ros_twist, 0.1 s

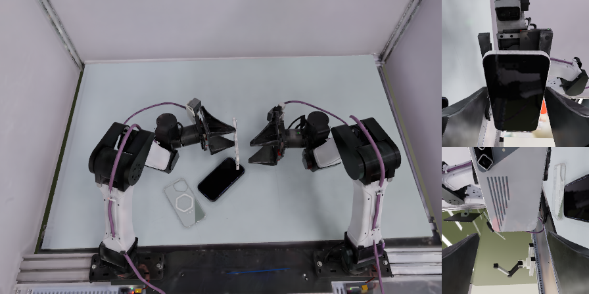R 296 -51 130, -1 100 -1, -5 -1 -100, 88. L 347 16 129, 28 -96 -1, 2 -1 100, 71. Camera -158 31 972, 48 1 -87, -1 -100 -2

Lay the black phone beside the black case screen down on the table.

right_twist: {linear: {x: 0.000, y: 0.005, z: -0.006}, angular: {x: 0.00, y: 0.00, z: 0.00}}
right_gripper: {position: 0.088}
left_twist: {linear: {x: 0.000, y: 0.000, z: 0.000}, angular: {x: 0.00, y: 0.00, z: 0.00}}
left_gripper: {position: 0.058}
